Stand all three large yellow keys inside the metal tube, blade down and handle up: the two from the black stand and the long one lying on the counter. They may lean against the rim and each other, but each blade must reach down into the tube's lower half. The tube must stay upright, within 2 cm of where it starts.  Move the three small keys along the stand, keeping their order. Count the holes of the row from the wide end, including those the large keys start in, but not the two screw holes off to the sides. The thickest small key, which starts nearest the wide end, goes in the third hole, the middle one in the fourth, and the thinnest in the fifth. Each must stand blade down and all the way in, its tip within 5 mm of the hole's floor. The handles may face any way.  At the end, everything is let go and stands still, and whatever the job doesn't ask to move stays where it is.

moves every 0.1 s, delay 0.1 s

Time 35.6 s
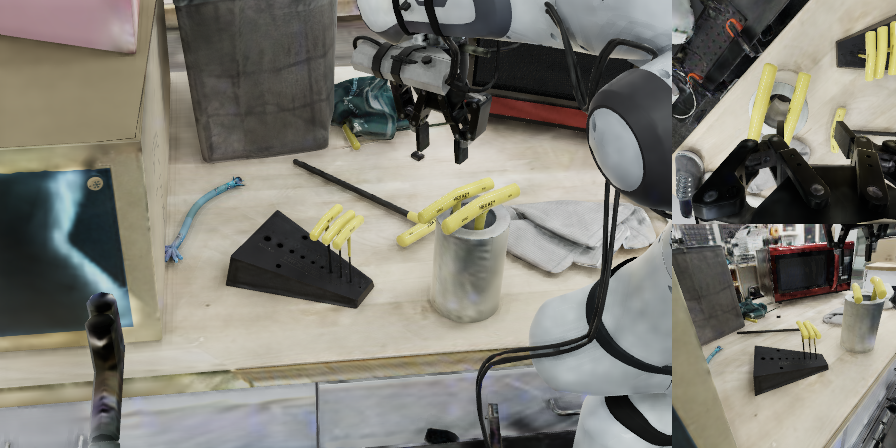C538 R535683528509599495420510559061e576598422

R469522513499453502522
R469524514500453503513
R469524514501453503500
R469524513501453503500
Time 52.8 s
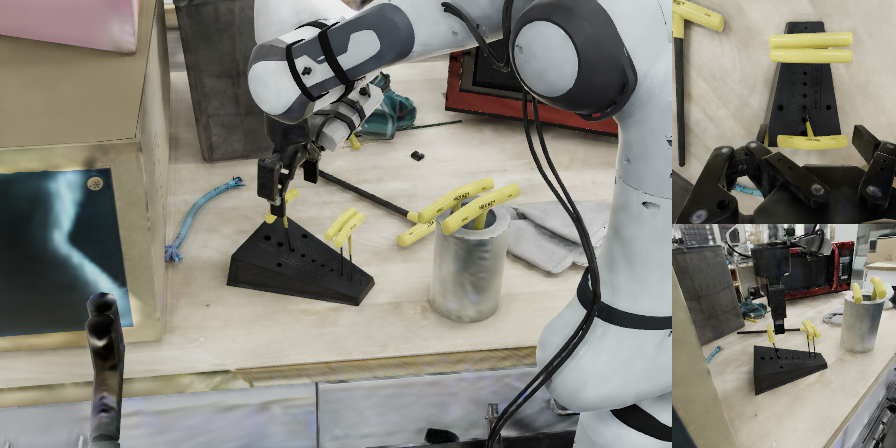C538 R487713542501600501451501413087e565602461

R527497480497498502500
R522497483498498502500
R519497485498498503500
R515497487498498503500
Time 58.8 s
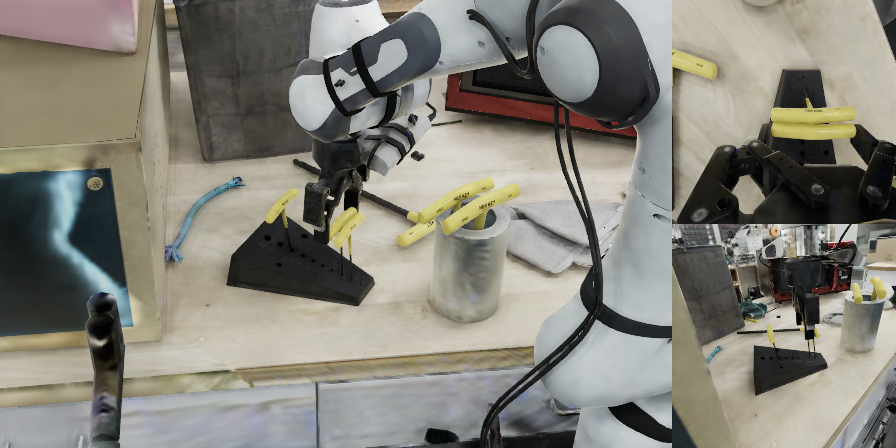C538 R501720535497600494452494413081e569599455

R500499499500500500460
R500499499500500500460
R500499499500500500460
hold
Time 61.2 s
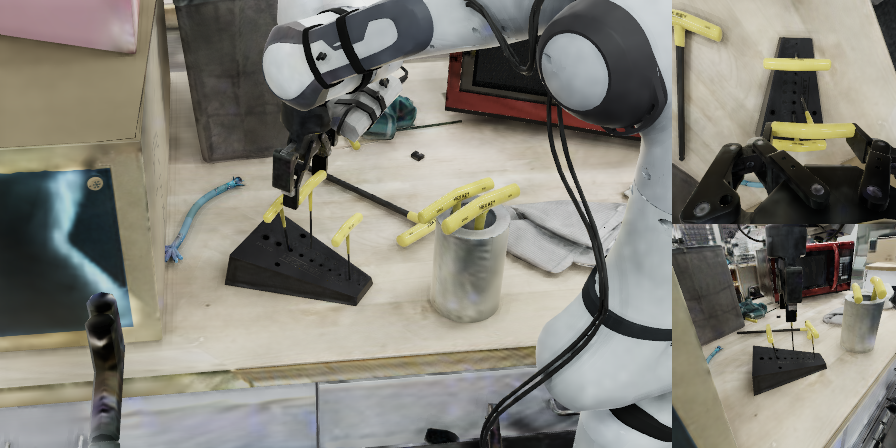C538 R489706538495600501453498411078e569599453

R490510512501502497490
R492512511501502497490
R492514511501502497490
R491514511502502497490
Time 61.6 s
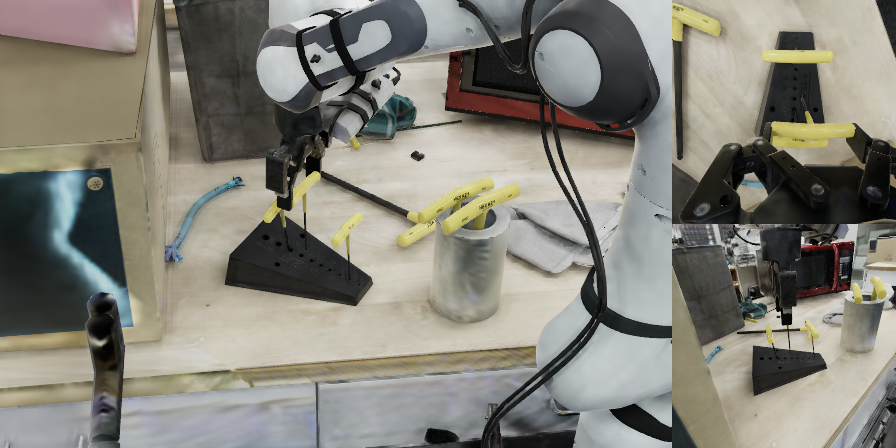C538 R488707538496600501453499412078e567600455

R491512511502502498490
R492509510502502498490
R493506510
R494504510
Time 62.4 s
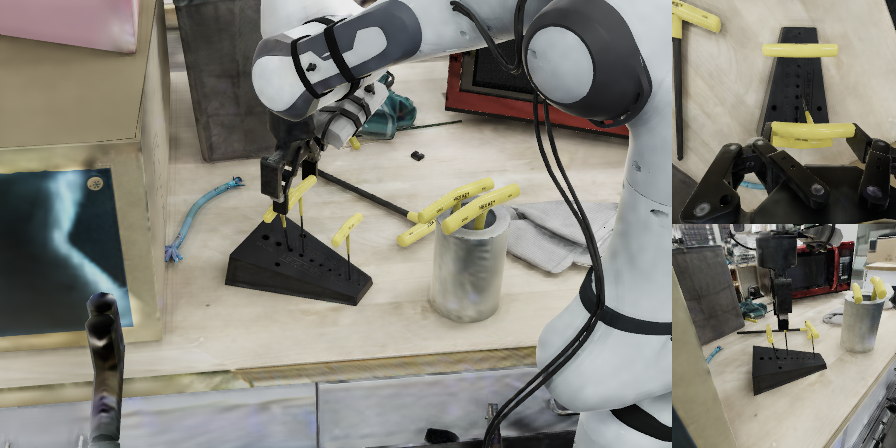C538 R486710540498600502452501412078e566600458

R499503505
R501501503
R502499501
R502498499
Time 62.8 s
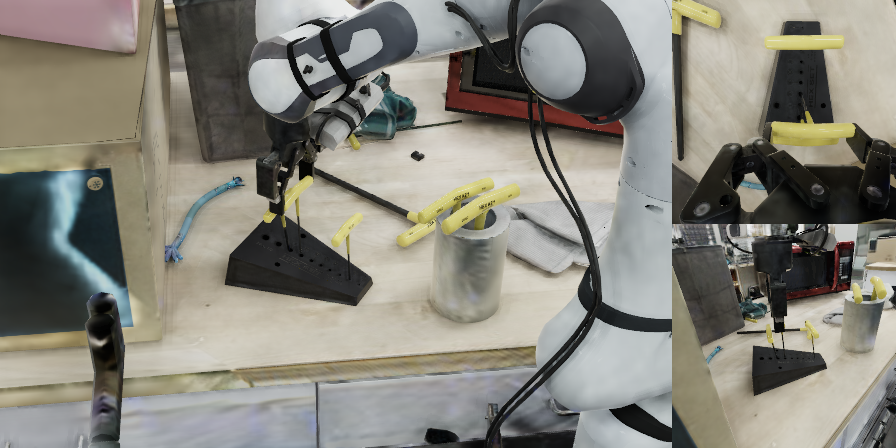C538 R485711541498600502452501413078e565601460

R501498498
R501498498
R501498498
R502498499
R502498499
R502498499
R502499499
R502499499
R502500498
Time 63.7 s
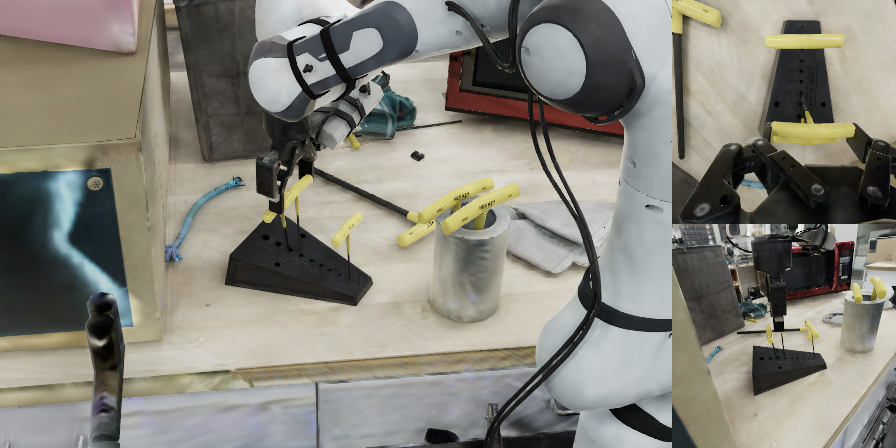C538 R485711542498600503452501412078e565601460

R502500498
R502501498
R502501498
R502501498
R502501499
hold
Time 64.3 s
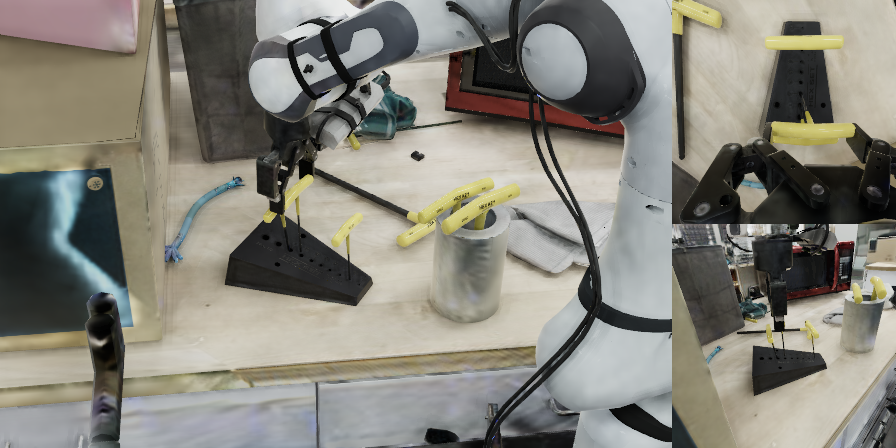C538 R485711541498600503452501412078e565601459

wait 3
R499502501
R498504501
R498504501
R498504502
R498504502
R497503502
R497503502
R497503503
R497503503
R497503503
R497503503
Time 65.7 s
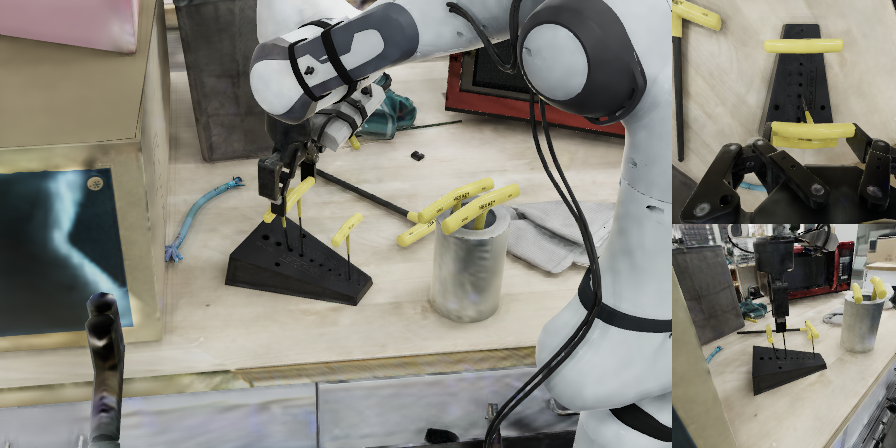C538 R486711541498600502452501412078e565601459

R498502502
R498501502
R499500501
hold
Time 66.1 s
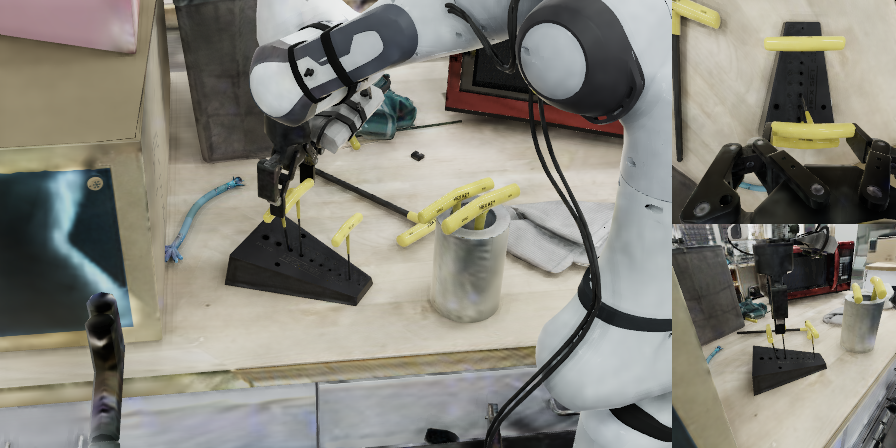C538 R485712541498600502452501412078e565601460

R499499501
R499499501
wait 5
R500503500
R500506499
R500506499
R500505499
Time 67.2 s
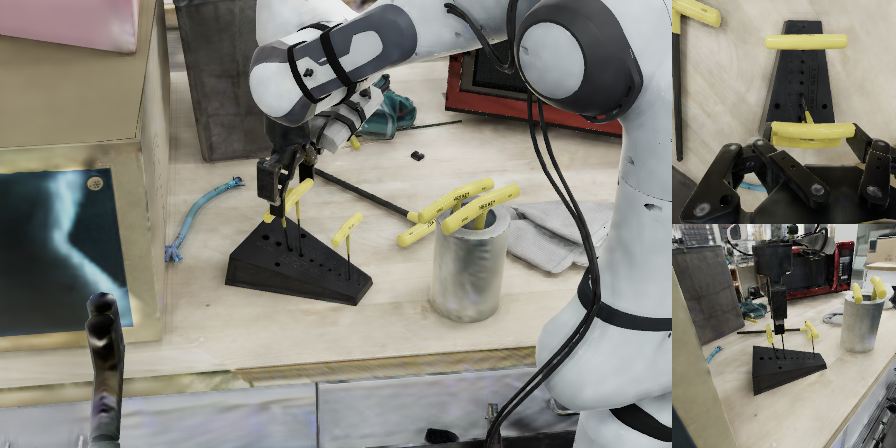C538 R485713542498600502452501412078e565602461

R499503500
hold
hold
hold
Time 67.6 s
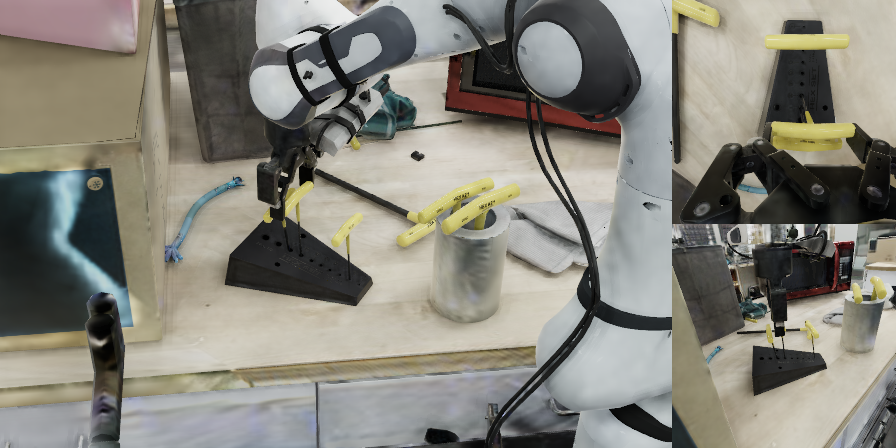C538 R485714542498600502452501412078e565602461

hold
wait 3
R501505499
R501509499
R501512499
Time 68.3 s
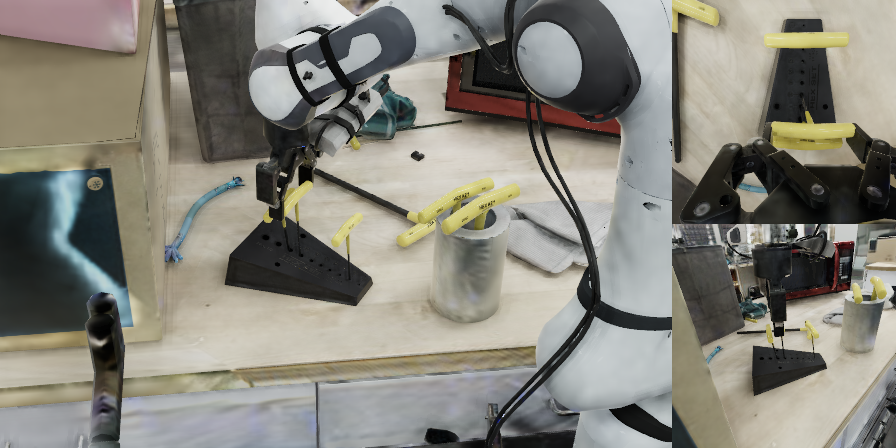C538 R485714542498600502452501412078e565602461

R501511499
R501511499
R501510499
R502510498
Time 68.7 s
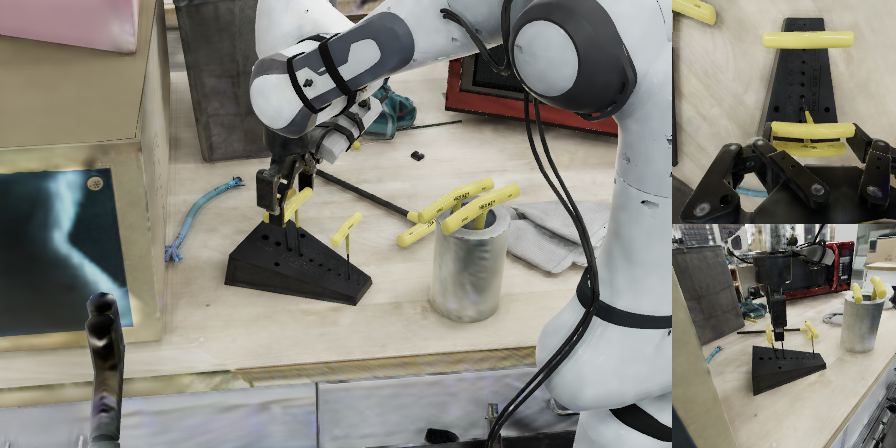C538 R485717542498600502452501412078e564602463

R502511498
R502509498
R502506498
R502503499
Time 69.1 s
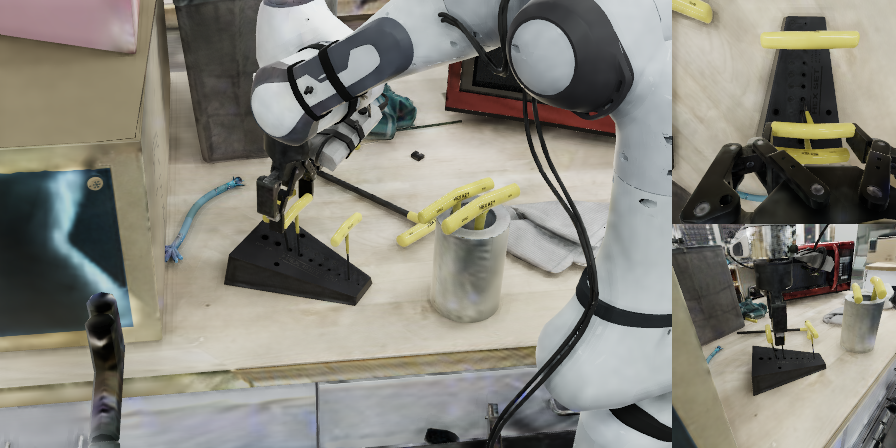C538 R485719542498600502452501412078e564603464

R502501499
R502501499
R502501499
R502501499
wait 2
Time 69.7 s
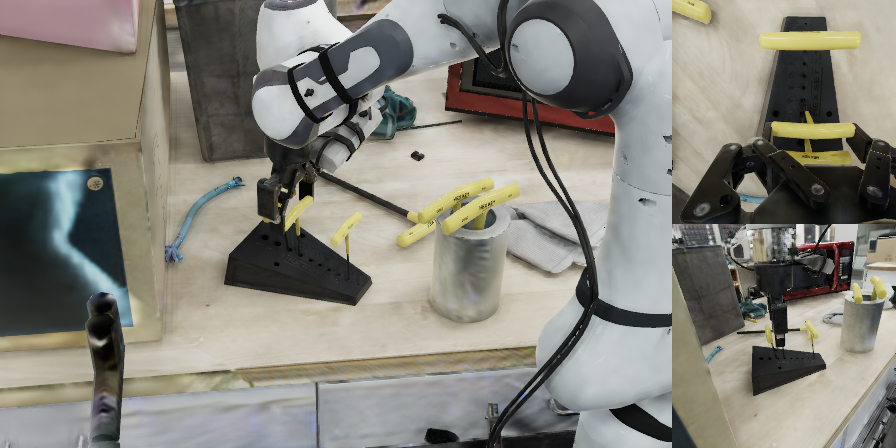C538 R485720542498600502452501412078e564603464

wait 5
R501499499500500500514
R501499499500500500509
R501499499500500500509
R501499500500500500505
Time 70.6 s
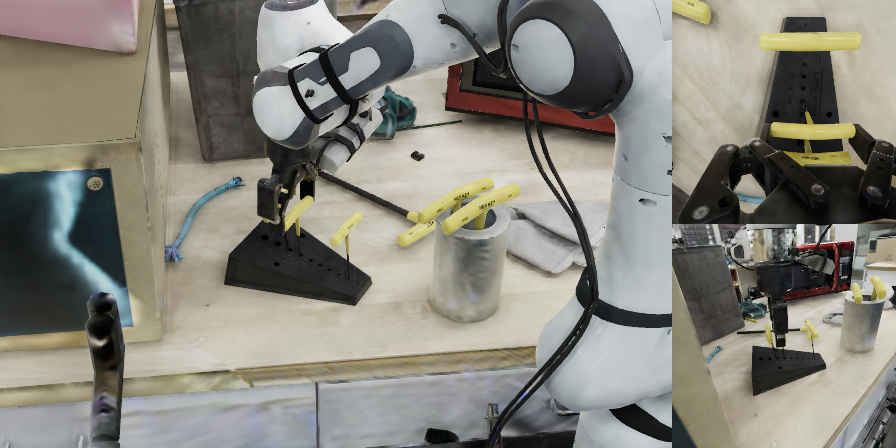C538 R485720541498600502452501412085e564603464

R500498500
R499497500
R499498500
hold
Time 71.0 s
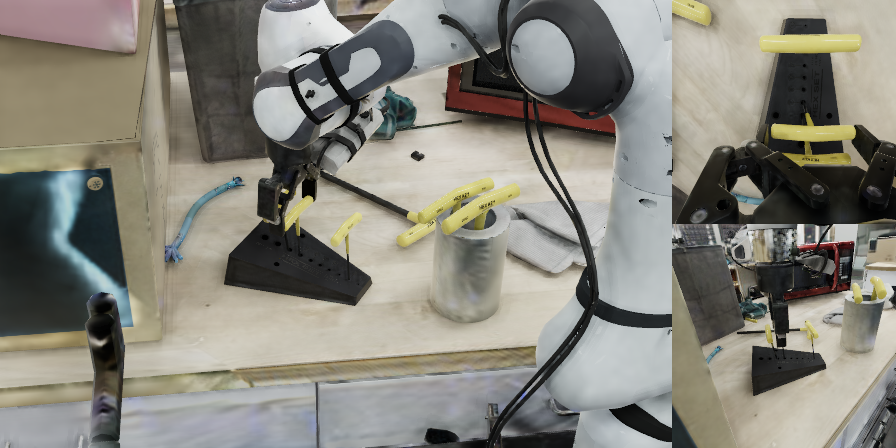C538 R485720541498600503452501412087e564603464

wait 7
R499488500
R500476500
R512475494498499500500
R526478487495499500500
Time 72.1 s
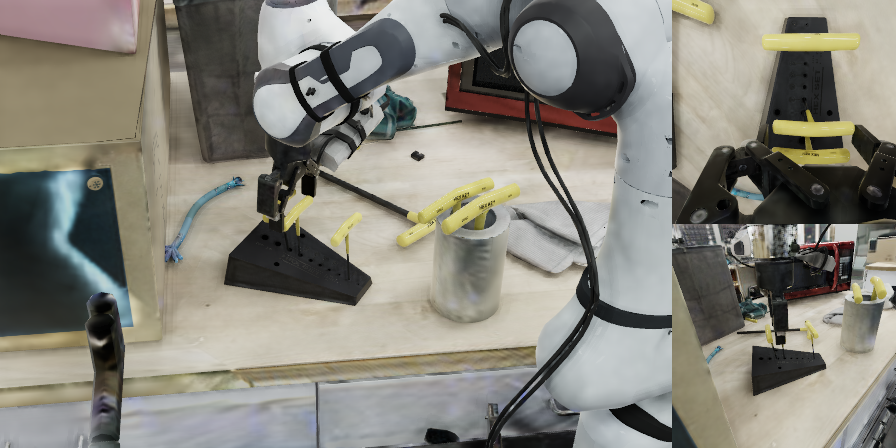C538 R485718542498600504452502413087e564602462

R535486481493498500500
R539494480493497501500
R536498480494497501500
R529500483494497501500
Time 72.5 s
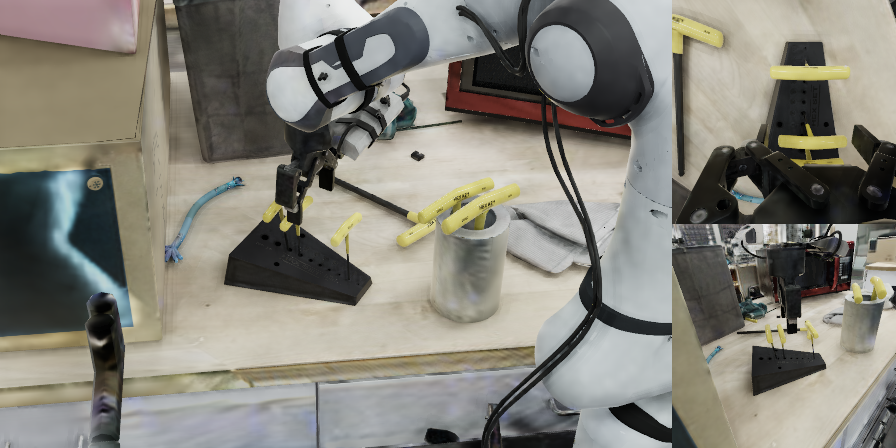C538 R493714539498600501452499412087e568600456

R523499485495498501500
R519498487495498501500
R516498488496498501500
R515498489496498501500
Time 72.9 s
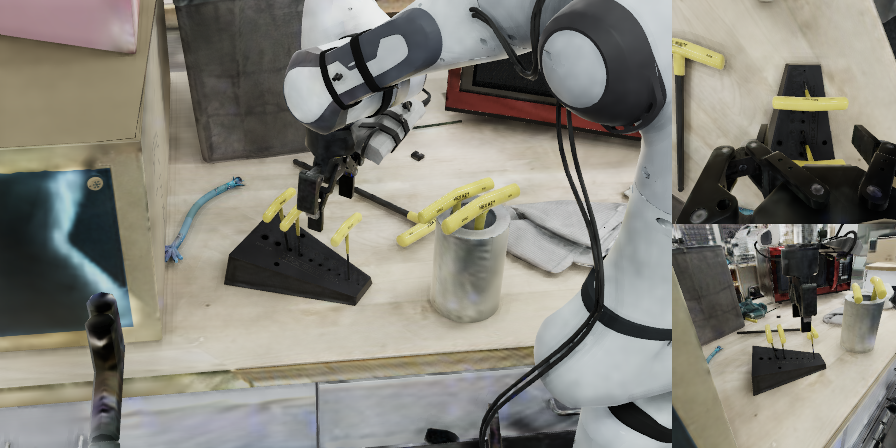C538 R499715536498600498452497412087e570599452

R513497490496498501500
R512497490496498501500
R512497491496498501500
R511497491496498501500
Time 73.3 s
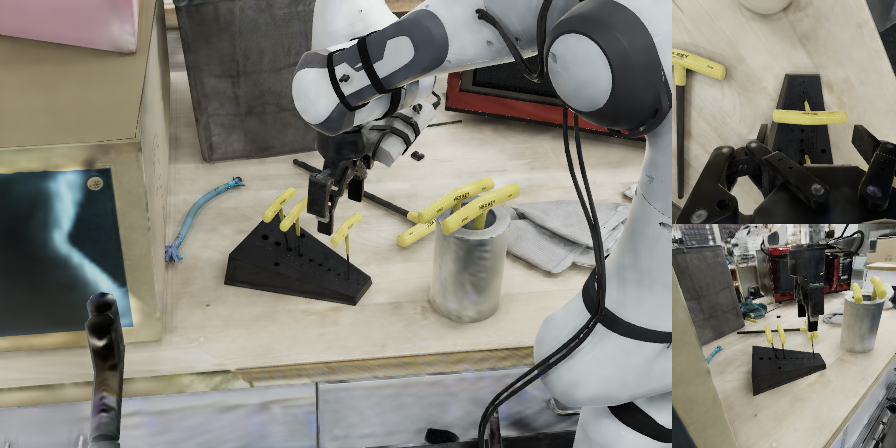C538 R502715534498600497452496412087e571598450

R508497493496498501500
R505497494496498501500
R503496495496498501500
R502496495496498501500
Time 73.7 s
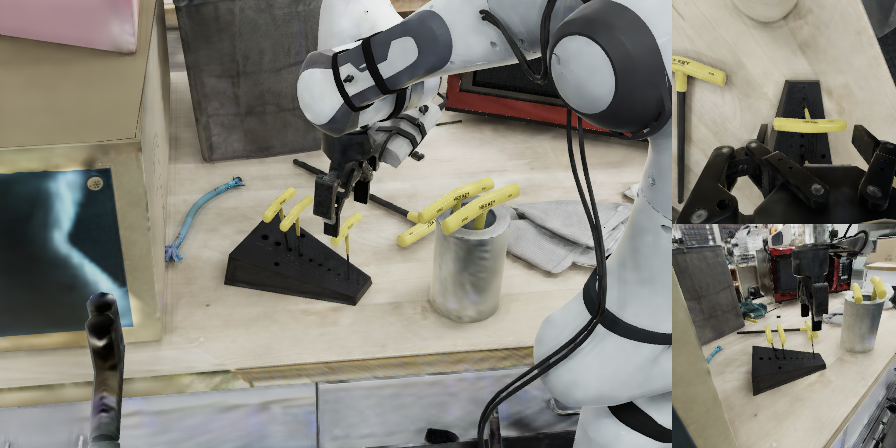C538 R504716533498600497453496412087e571598449

R502496496497498501500
R501496497497498501500
R500497499
R499498500
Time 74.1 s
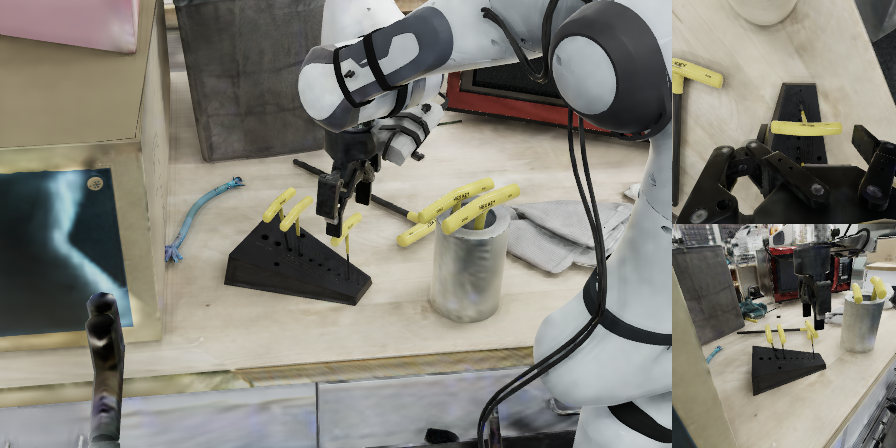C538 R505715532497600494454494411087e571598448

R498499501
R498500502
R498500501
R499501501
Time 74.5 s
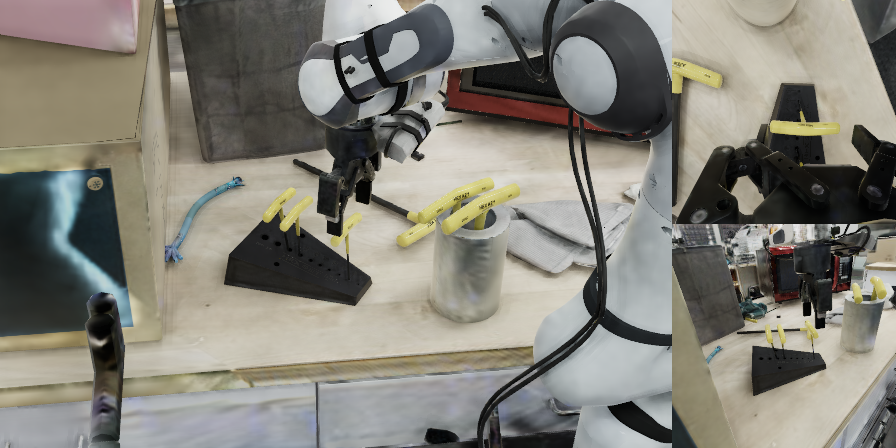C538 R505714532497600493455493411087e571598448

R499502501
R499502501
R499502501
R499502501
R499502501
R499502501
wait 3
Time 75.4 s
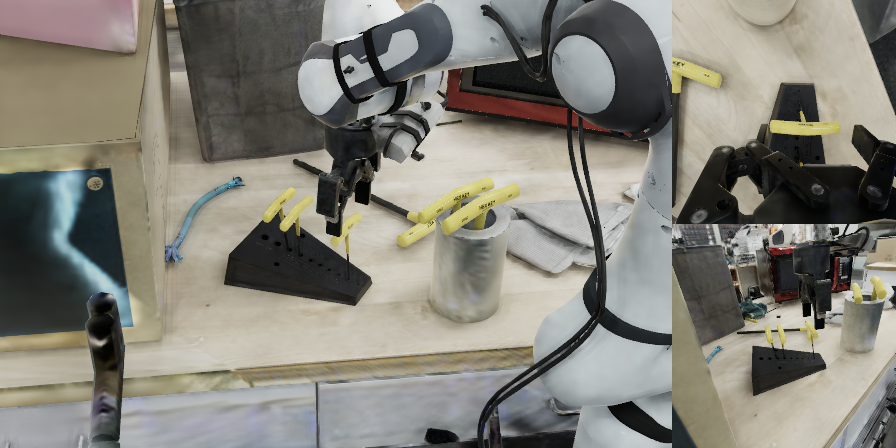C538 R505715532497600493455492411087e571598449

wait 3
R501504500
R501507501500501501500
R501510501
R501510501
